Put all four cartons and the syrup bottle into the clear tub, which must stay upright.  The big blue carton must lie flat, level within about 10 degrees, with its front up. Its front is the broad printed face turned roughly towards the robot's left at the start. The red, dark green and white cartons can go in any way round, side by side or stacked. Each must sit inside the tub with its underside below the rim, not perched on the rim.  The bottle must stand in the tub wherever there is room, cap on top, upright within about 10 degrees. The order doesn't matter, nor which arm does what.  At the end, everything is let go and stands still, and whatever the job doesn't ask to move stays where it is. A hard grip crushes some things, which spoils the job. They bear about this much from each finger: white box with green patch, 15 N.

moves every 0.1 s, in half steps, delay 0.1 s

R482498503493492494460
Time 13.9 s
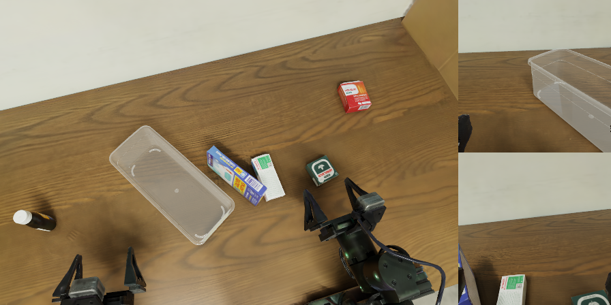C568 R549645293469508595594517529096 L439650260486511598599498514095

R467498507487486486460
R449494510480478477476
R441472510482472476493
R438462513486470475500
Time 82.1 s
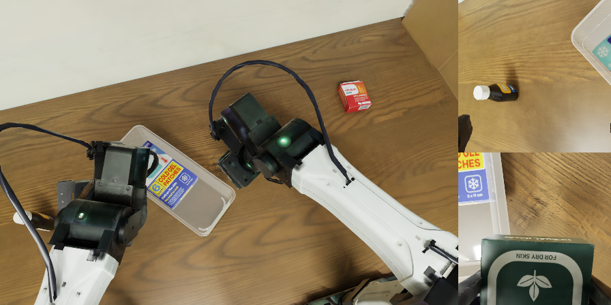C568 R499651307472593524569502573061 L430640288442572539581549532094

R424500503503496497490 L436494462523460465500
R424502505504496499490 L434496464525458466500
R424504503502496499490 L435500464525460466500
R424504505502496499490 L436502469525460466500
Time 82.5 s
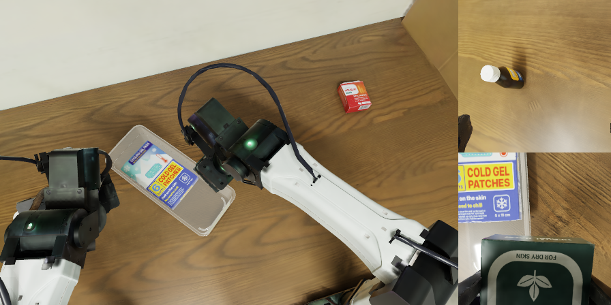C568 R487652305472593523565501576061 L417641283443576532577535554094

R422504504502496499490 L437510473525460466500
R422506502502496499490 L438518477523460465500
R446504505 L464514487518474474500
R453504505504498499490 L467516492516476475500
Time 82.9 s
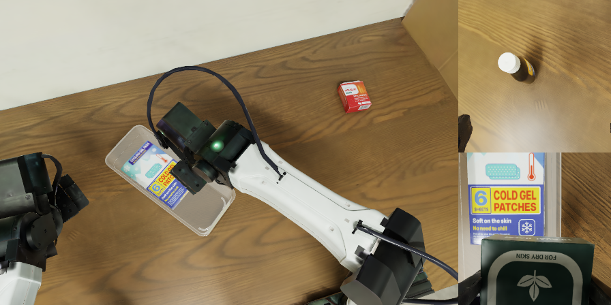C568 R476653304470593521561502579061 L404642278447580527566520572094

R455504505 L468520497514478475500
R450504506505498497490 L460520494514474475500
R462506503 L474510503514482481500
R469508505 L482500505515486484500
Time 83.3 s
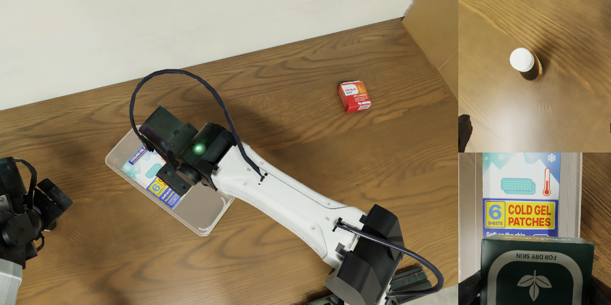C568 R470653303470593521559501581061 L399647276451584523559513580094

R473508507503500497490 L482496503515486486500
R473508507 L479498500513486485500
R476510505 L482496503512488487500
R477510506501500496490 L484494506514488489500
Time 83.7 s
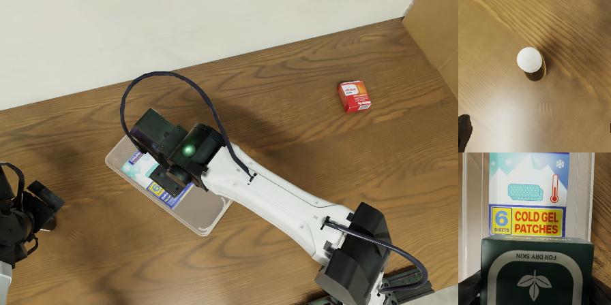C568 R468654303470593521558501581061 L396648274453586522555509583094

R477508506 L486490506514488489500
R476508505 L484490506514488489500
R476508503 L484492506514490489500
R482508505 L489488509513492491500
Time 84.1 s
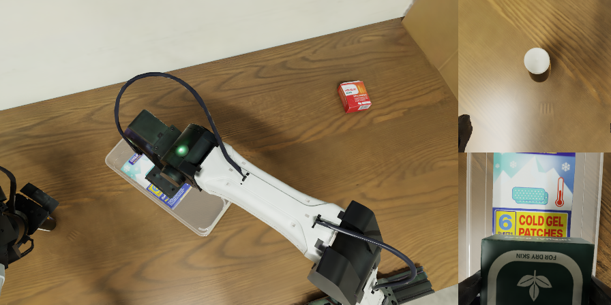C568 R465655302471594520558501582061 L394650273455587521550506586094

R486506506 L493486510512496495500
R489504509 L496484513510496495500
R489504509 L497484512510496495500
R489506509 L497484512509498497500
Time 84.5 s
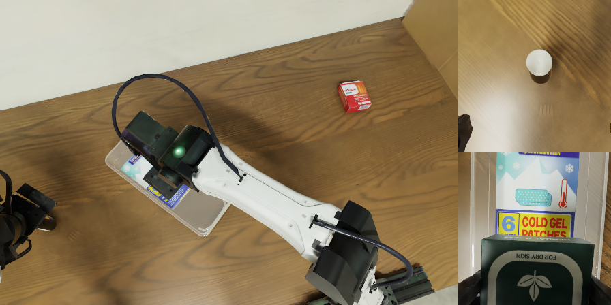C568 R465655302471594520558501582061 L393650273456587521550504587094

R491506508 L497484510509498497500
R494506507 L498486508507498496500
R495502503 L498490506505498497500
R497498503 L499496502
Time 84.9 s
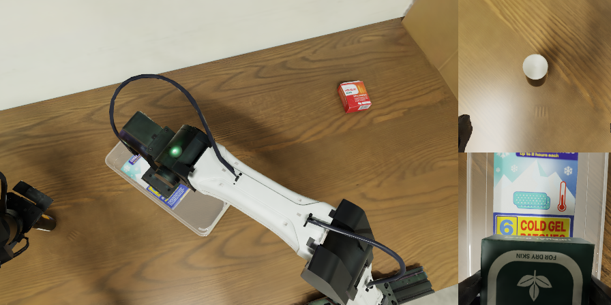C568 R464656303472594521558500581061 L392648275457587524549500587094

hold
L501502496
L501502496
hold
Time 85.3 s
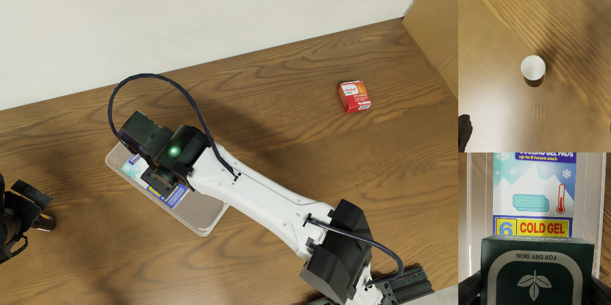C568 R463656303472594521559499581061 L393648275457587524549499587094

hold
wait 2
R504500495501498502490 L490524499498500499463
R507502490502500507490 L482548499496500499463
R510526488503500505490 L472570504496500499482
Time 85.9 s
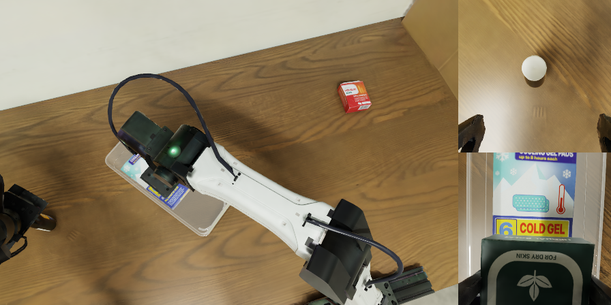C568 R462657304470593522559499581061 L391649275456586525547498588059

R515542484 L473586500493502496500
R512520487 L484566497493506496500
R512514489 L488556499493506496500
R509514492501500502490 L489548503494508498500
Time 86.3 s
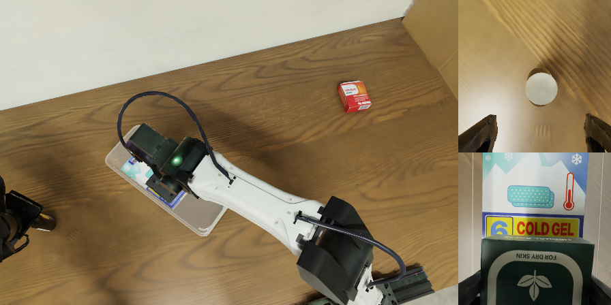C568 R463666303471593522559499581061 L386658276457587524546499589058

R511518491 L488552505494506498500
R511516491 L494550498494506498500
R509516492498500499490 L496542501494506498500
R509516492 L496536501496506499500
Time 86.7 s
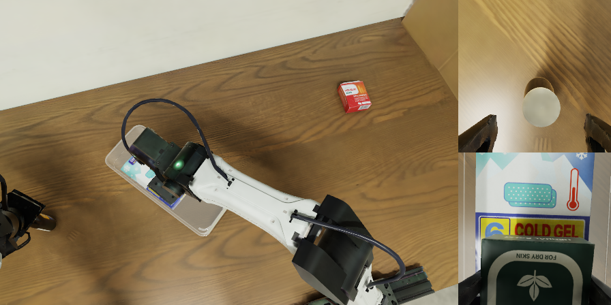C568 R463670303471593522559499581061 L383663278457587524547499589058

R506516493 L493534502496504499500
R506522493 L496530501
R509530492 L496530501496504499500
R511534491 L495526503
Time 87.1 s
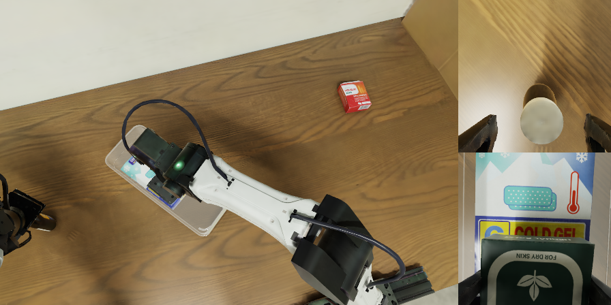C568 R463670303470593523559500581061 L381666279457587524546499589058

R511536491495500494490 L496524501
R511532491495500494490 L500522500498506499500
R511528491495500494490 L502518499498506499500
R511522491 L505516497498506499500
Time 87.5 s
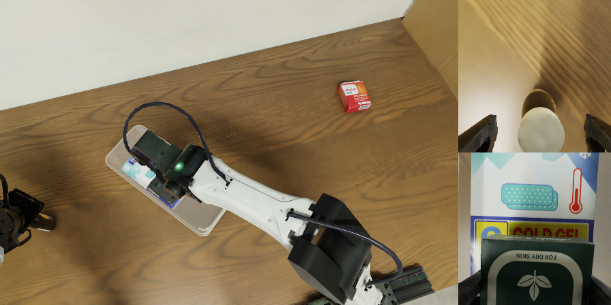C568 R463672303470593522559500581061 L380667280456587524547498588058

R511520491 L506518495496504499500
R511520491 L506518493496504499500
R511520491 L506518493496504499500
R509516492 L506514495
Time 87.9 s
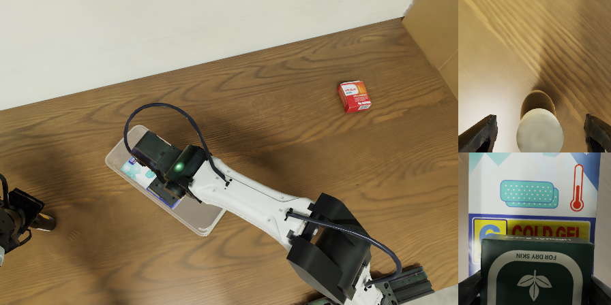C568 R463673303471593521559500581061 L381668279457587524547499588058

R506508495 L502508499
L500504500
L501504498
hold
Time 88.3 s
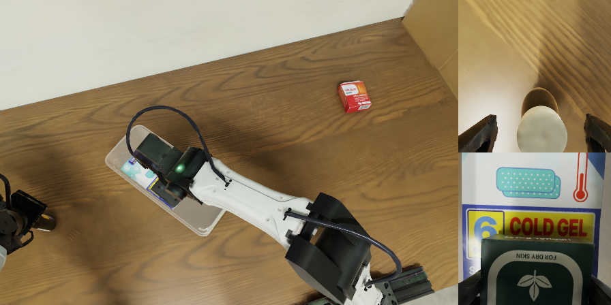C568 R464674302472594521559499581061 L381669279457587524548500588058

hold
hold
hold
R500498500502500501514 L500500500500500500460
R500498500502500501512 L500500500500500500460
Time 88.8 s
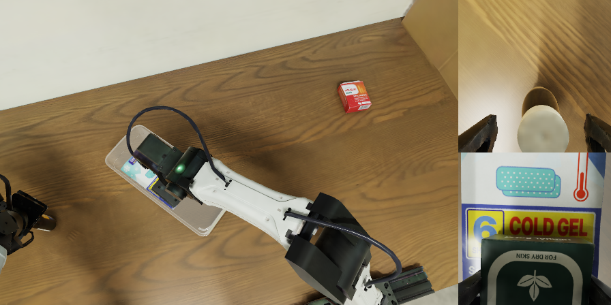C568 R464675302472594521559499581061 L381669279457587524548500588048

R500498500500500500510 L500500500500500500462
R498496499 L500500500500500500472
R498496499 L500500500500500500472
R498496499 L500500500500500500472
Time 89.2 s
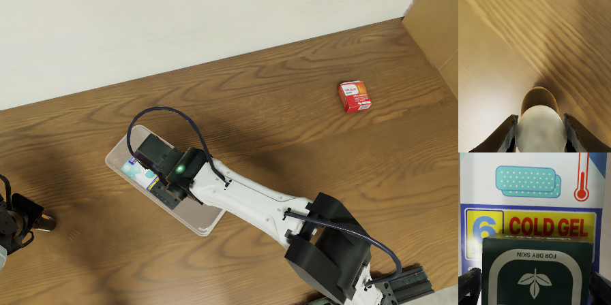C568 R464675302472594521559499581072 L381669279457587524548500588029

R496474501501500502500 L507470504503504503490
R495454503505500506500 L512440508505506504490
R489432507507500511500 L516412511508510507490
R481410513510500515500 L517382520514512510490
R481386513511500518500 L533374529519522512490
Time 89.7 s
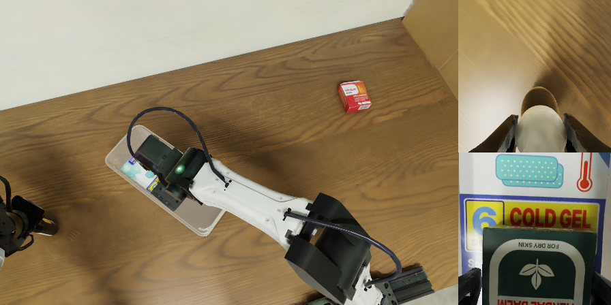C568 R465674301474595520559499581072 L383667276460589522550501587029

R484372512511500518500 L556380529517532511490
R486392511510500515500 L553408524514530510490
R504392520509502513500 L557414527512532508490
R526392526507506511500 L562412524512536508490
